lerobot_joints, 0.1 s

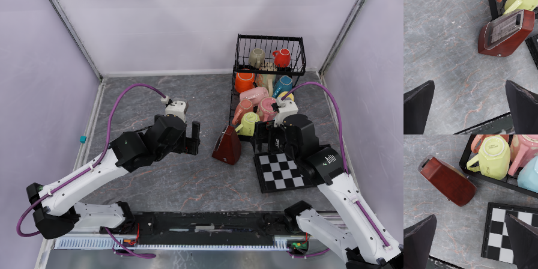R joints 27 49 59 -45 4 14, 231 -188 262, 77 32 -56, 27 -95 -16, 87. L joints -57 70 76 -49 -26 -31, 224 71 274, 72 -31 -62, -30 -95 12, 87. Camera -154 -20 965, 49 5 -87, 1 -100 -5
{"right_j1.pos": 27.4, "right_j2.pos": 48.7, "right_j3.pos": 59.4, "right_j4.pos": -44.7, "right_j5.pos": 4.3, "right_j6.pos": 14.4, "right_grip.pos": 100, "left_j1.pos": -57.0, "left_j2.pos": 69.9, "left_j3.pos": 76.0, "left_j4.pos": -49.0, "left_j5.pos": -26.2, "left_j6.pos": -30.9, "left_grip.pos": 100}

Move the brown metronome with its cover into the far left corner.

{"right_j1.pos": 5.5, "right_j2.pos": 55.8, "right_j3.pos": 73.6, "right_j4.pos": -64.1, "right_j5.pos": -8.2, "right_j6.pos": 4.7, "right_grip.pos": 100, "left_j1.pos": -63.5, "left_j2.pos": 80.6, "left_j3.pos": 77.0, "left_j4.pos": -34.5, "left_j5.pos": -33.1, "left_j6.pos": -26.3, "left_grip.pos": 100}
